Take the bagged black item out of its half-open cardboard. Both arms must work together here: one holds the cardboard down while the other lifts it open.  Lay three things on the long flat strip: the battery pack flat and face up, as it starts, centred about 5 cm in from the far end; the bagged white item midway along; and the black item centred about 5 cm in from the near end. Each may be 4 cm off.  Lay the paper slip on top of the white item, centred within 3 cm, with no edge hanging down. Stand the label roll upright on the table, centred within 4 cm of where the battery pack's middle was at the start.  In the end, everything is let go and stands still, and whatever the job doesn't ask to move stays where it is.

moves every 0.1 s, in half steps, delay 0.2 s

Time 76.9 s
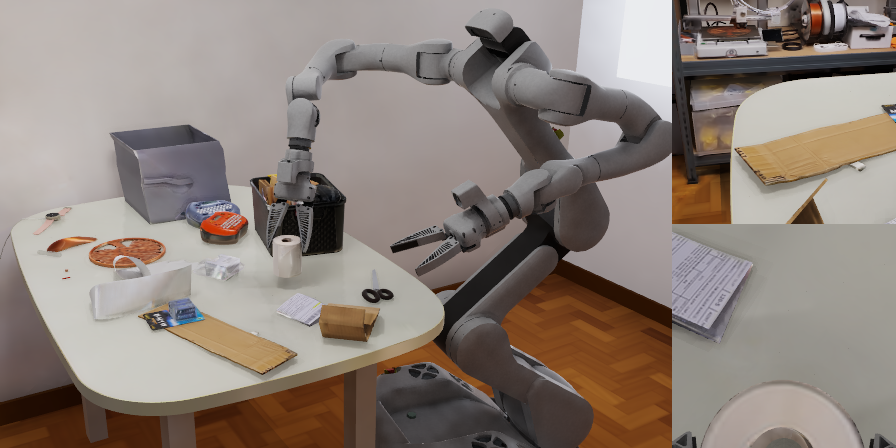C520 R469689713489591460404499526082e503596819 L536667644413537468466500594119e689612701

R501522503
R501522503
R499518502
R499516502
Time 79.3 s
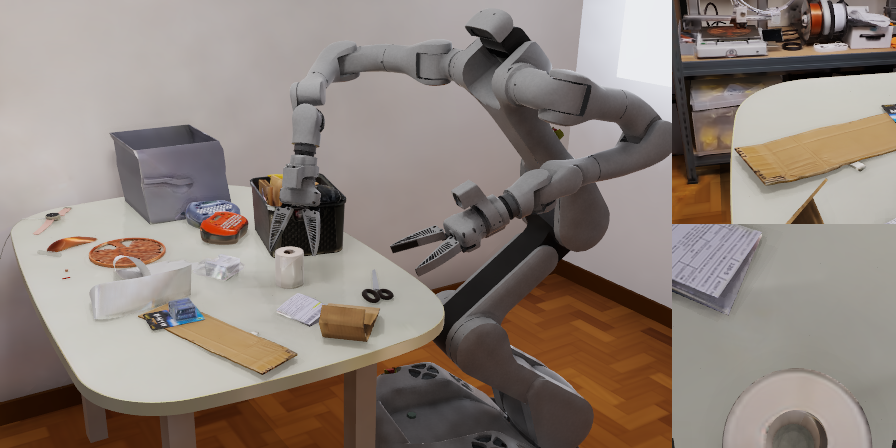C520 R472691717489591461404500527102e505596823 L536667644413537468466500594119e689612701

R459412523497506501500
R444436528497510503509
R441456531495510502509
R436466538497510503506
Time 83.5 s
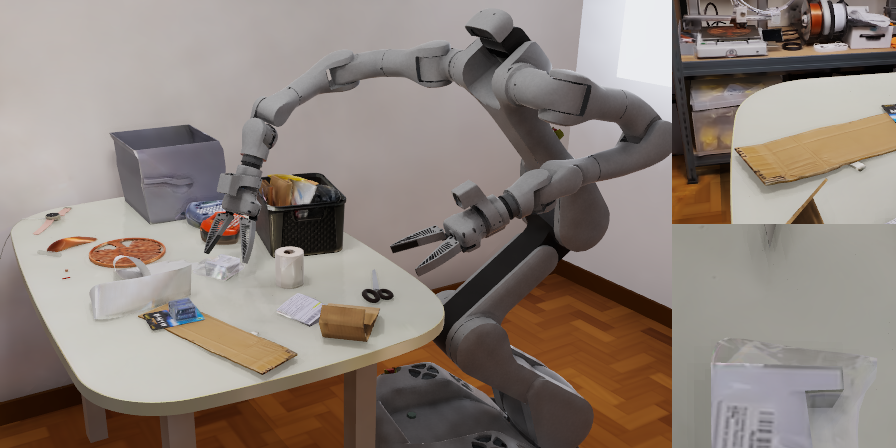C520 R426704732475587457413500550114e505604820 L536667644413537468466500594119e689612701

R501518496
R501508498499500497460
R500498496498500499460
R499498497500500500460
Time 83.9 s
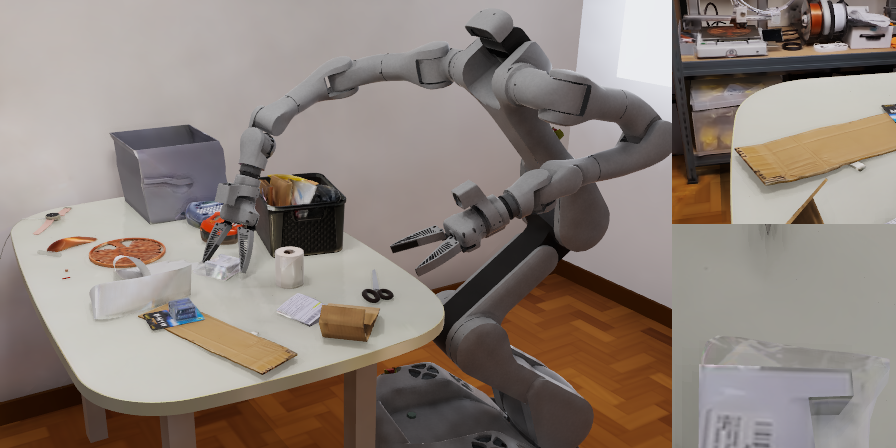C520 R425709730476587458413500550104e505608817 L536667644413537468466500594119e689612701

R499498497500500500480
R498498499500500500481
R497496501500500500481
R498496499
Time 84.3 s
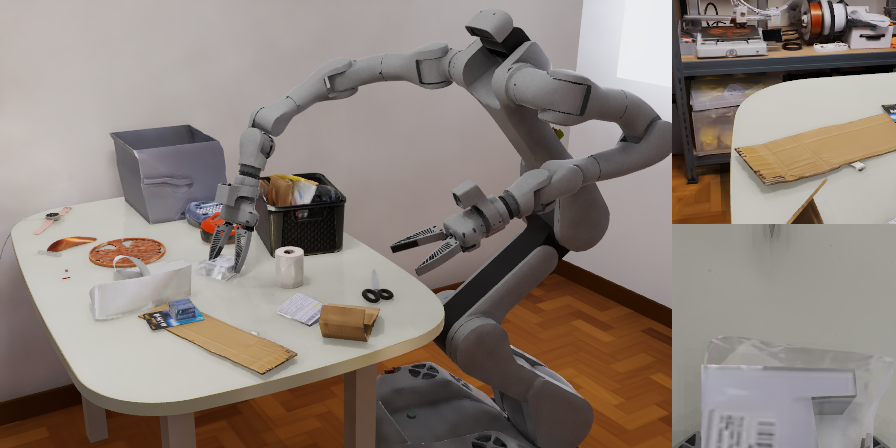C520 R426709730476587457413501549074e505607817 L536667644413537468466500594119e689612701

R497478501
R497458501
R494442498
R495440496
R495460496
R497480497
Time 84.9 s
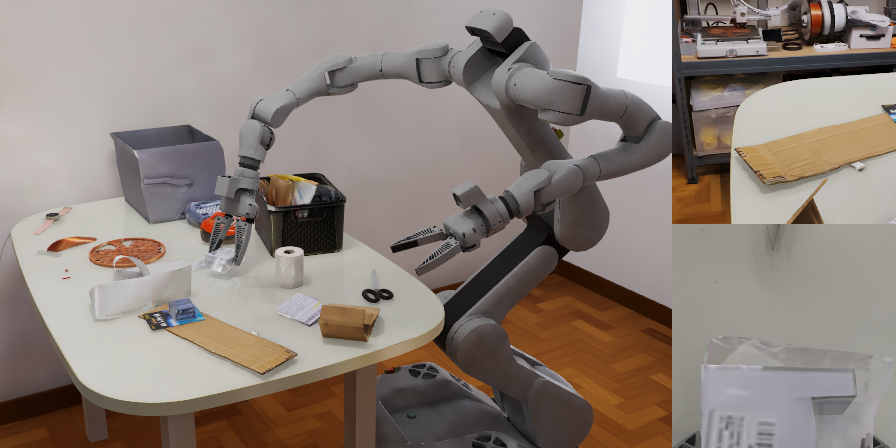C520 R426702730477588458413500549074e504605817 L536667644413537468466500594119e689612701

R500492496
R500492496
R497492497
R497492497
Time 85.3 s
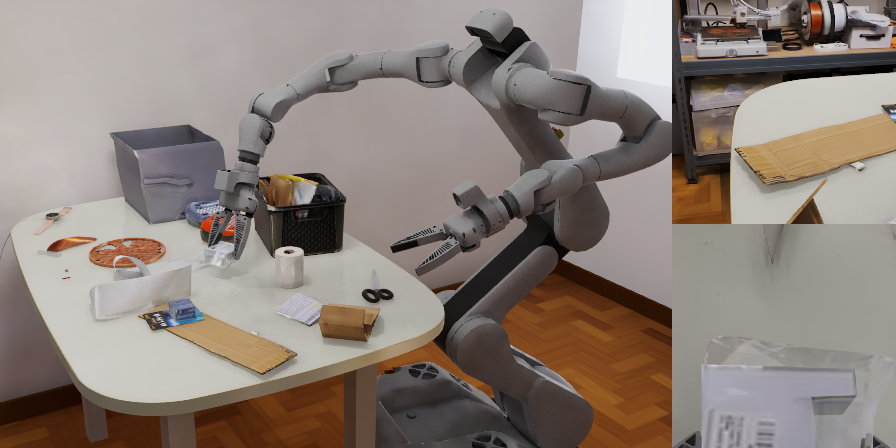C520 R426700730476587458413500549074e504603818 L536667644413537468466500594119e689612701

R499494497
hold
hold
hold
hold
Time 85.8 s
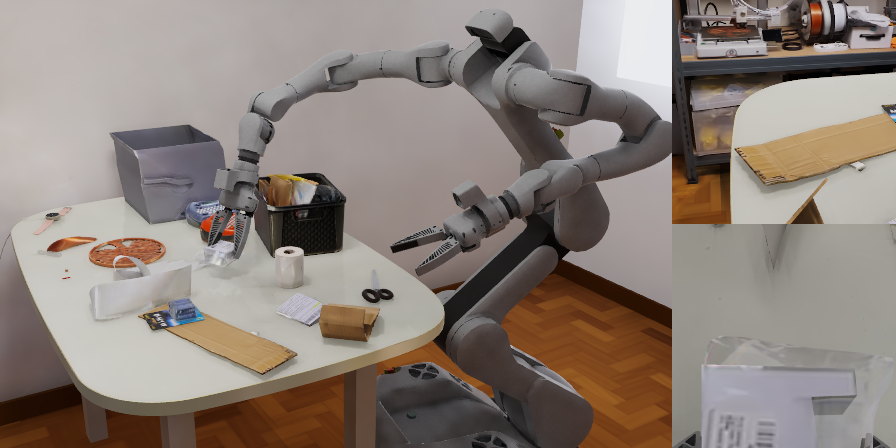C520 R426699730476587457413501549074e504603818 L536667644413537468466500594119e689612701

hold
R500468483497500501490
R503438465497498503490
R502424439496498505490
R503428418494498504490
R506448415495496502490
R507470426497496503490
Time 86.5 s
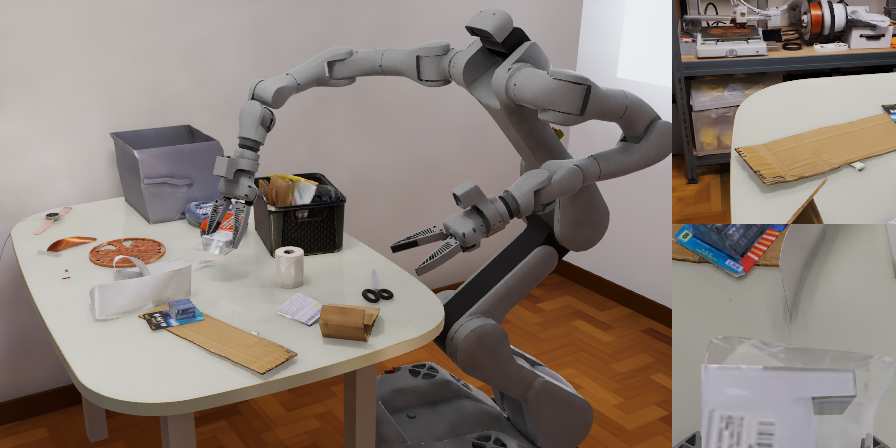C520 R426687721475586455413501549074e502600816 L536667644413537468466500594119e689612701

R505478429e487514456
R503486452e491516467
R512510456500498500490
R509506443
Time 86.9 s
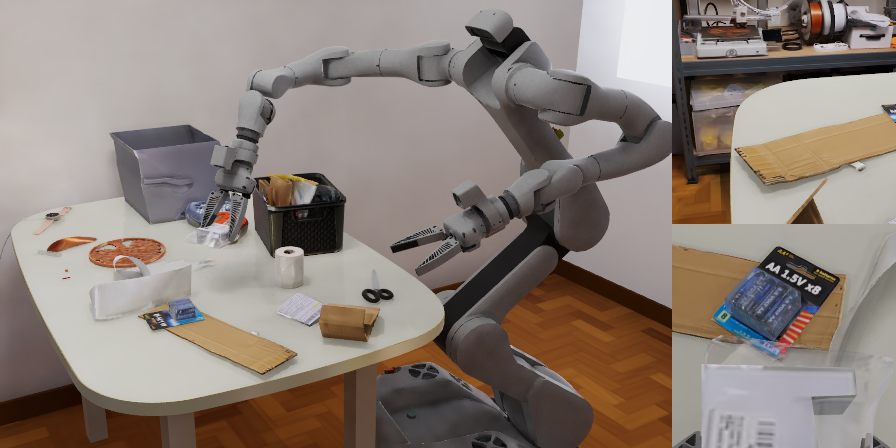C520 R426678705474583451412500547074e499599807 L536667644413537468466500594119e689612701

R509496424496498500490
R509500448
R507504447497498501490
R506504434
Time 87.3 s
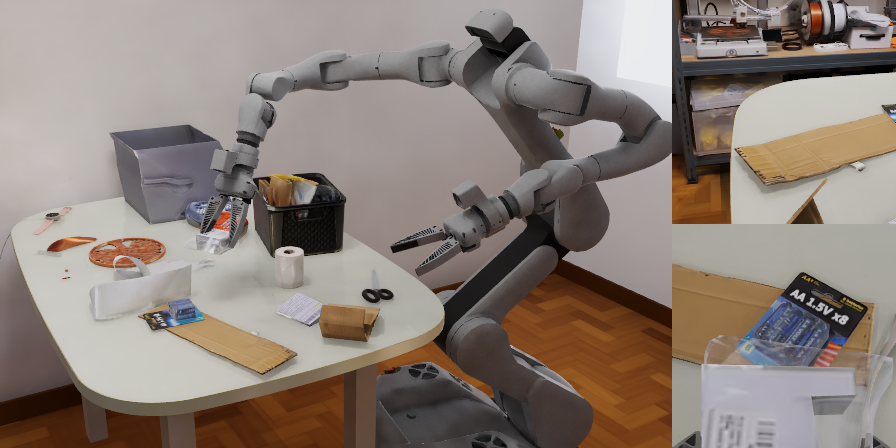C520 R428677695474583450412500547074e497601799 L536667644413537468466500594119e689612701

R510502423497498501490
R510502446e502520460
R508506445497498501490e503522458
R509520441497498501490
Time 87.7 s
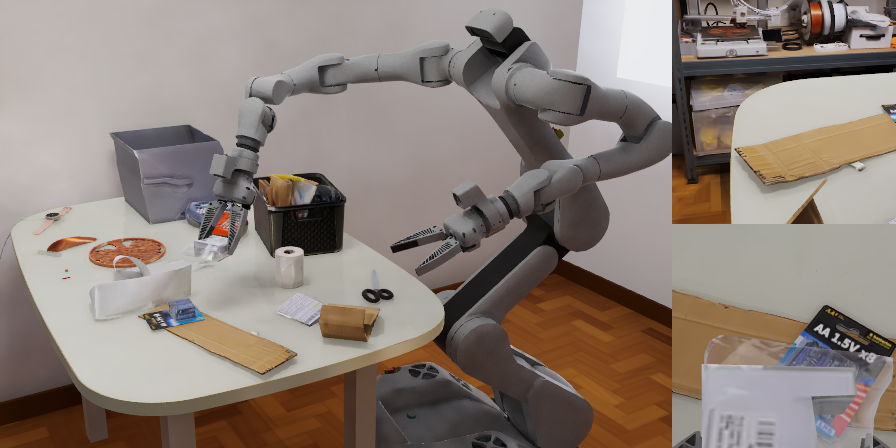C520 R428676682473581448411500546074e496602791 L536667644413537468466500594119e689612701

R510512427
R506506449
R505510446499498502490
R503514435497500503490
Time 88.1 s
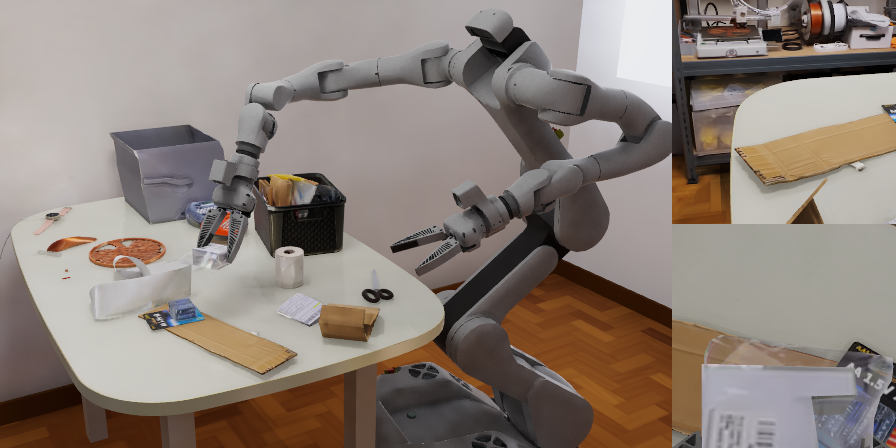C520 R430677671474580447411501545074e497605781 L536667644413537468466500594119e689612701

R512518423
R508518450
R509530454499496502490
R505542448
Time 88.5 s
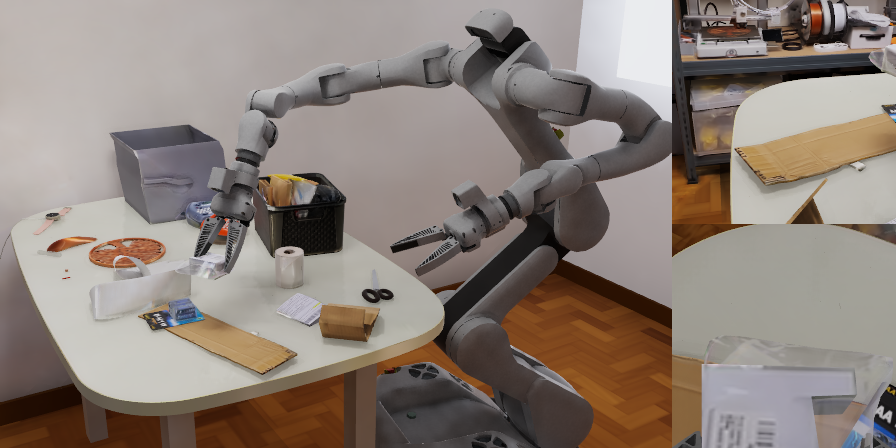C520 R430678658473579445411501545073e499606771 L536667644413537468466500594119e689612701

R513550438497498501490
R512534457e524526458
R511548476e524530471
R509562486
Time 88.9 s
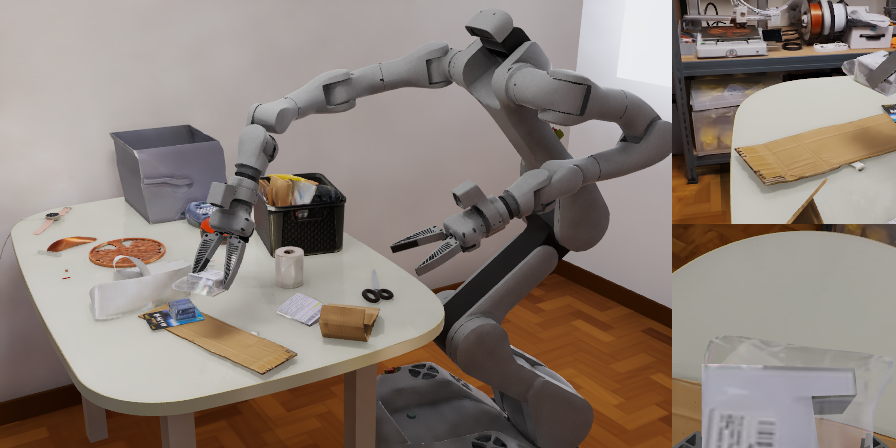C520 R430684648472578443410500544073e502608761 L536667644413537468466500594119e689612701

R509560486
R509548488500498500490
R508542490
R506528496
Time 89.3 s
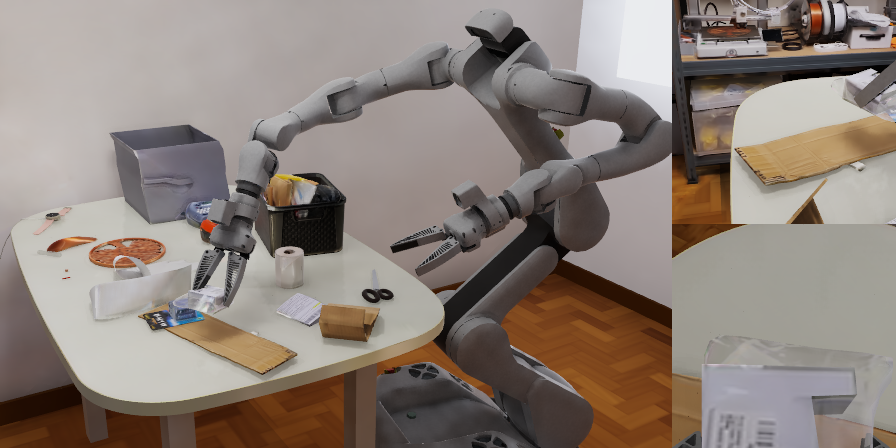C520 R431693645472577443410500544073e506612755 L536667644413537468466500594119e689612701

R505522498
R504524500
R504526500
R504524500
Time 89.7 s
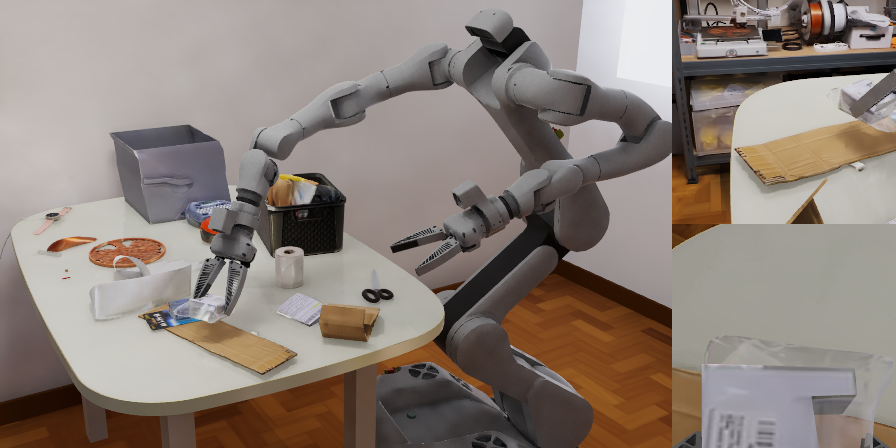C520 R431697644472577443410501544073e509614752 L536667644413537468466500594119e689612701

R504520500
R504520500
R504520500
R504518500e507512498
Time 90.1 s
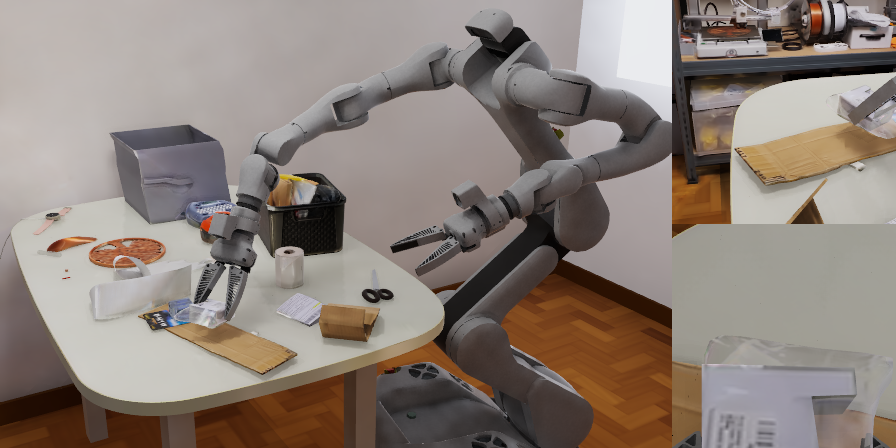C520 R431700644472577443410501544073e510615751 L536667644413537468466500594119e689612701

R504514500
R505508498499498502531e502510505
R503504499499498502531e500510506
R503514508501500498523
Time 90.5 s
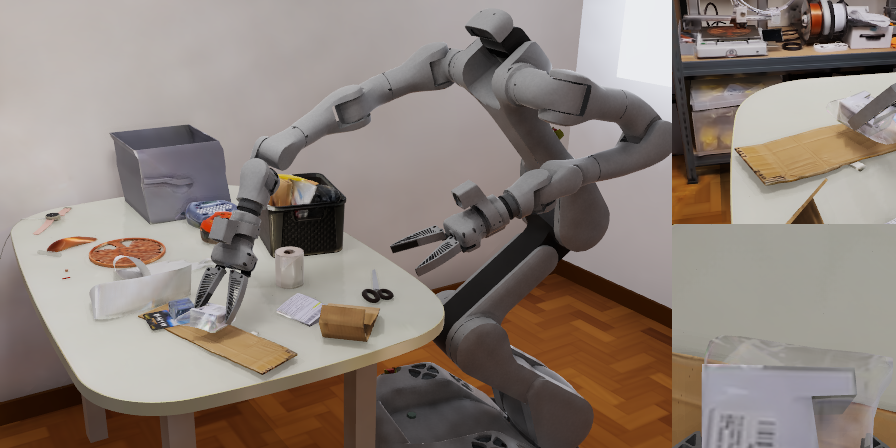C520 R432702644472577443410500544077e512616749 L536667644413537468466500594119e689612701

R502510505501500498505
R504508501
R504506500
R502504501
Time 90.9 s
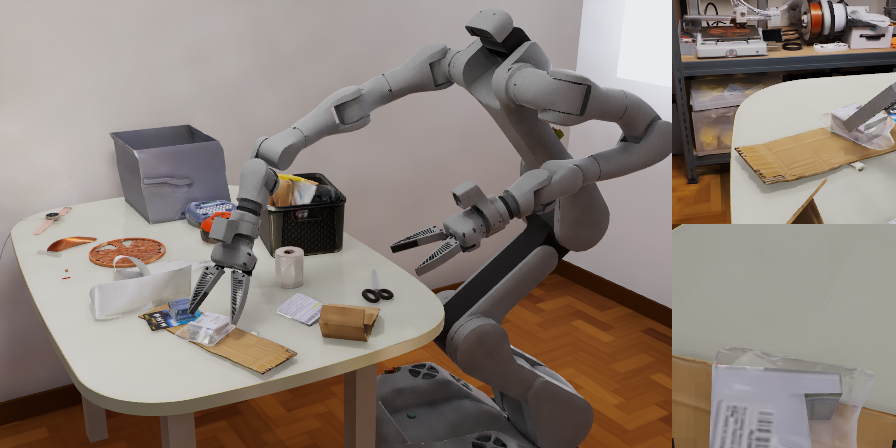C520 R432702644473577442410501544102e512616750 L536667644413537468466500594119e689612701

hold
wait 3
R503468508
R507436515
R514420531502504501494
